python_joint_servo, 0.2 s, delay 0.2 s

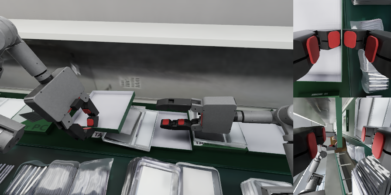R joints 127 -84 88 85 79 -84 -146, 559 -71 225, 22 95 -21, -6 -20 -98, 106. L joints -151 -81 124 -97 -65 124 38, 510 242 179, -1 -27 -96, -97 25 -6, 2. Torso joints 533. Base. Head 0 42. Camera 135 1 715, 74 0 -67, -1 -100 0
right.servo_j([2.216, -1.471, 1.542, 1.475, 1.377, -1.471, -2.550])
right.gripper.move(0.106)
left.servo_j([-2.631, -1.411, 2.158, -1.698, -1.135, 2.165, 0.667])
left.gripper.move(0.002)
torso.move(0.533)
base.move(0.000, 0.000, 0.000)
head.move(0.000, 0.734)

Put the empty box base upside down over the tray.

right.servo_j([2.196, -1.502, 1.544, 1.494, 1.346, -1.455, -2.554])
left.servo_j([-2.622, -1.498, 2.226, -1.761, -1.164, 2.106, 0.543])
left.gripper.move(0.000)
head.move(0.000, 0.732)
